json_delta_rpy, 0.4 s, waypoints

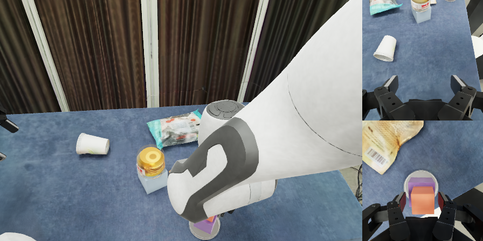R 293 -104 91, 0 -1 -100, -47 -88 1, 54. L 398 384 222, 4 -50 -86, -100 -8 0, 85. Camera -57 -3 722, 73 -5 -68, -4 -100 3

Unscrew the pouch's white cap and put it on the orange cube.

{"right": {"position": {"x": 2.5, "y": -0.2, "z": 37.5}, "rotation": {"roll": 0.1, "pitch": 0.4, "yaw": -0.7}}}
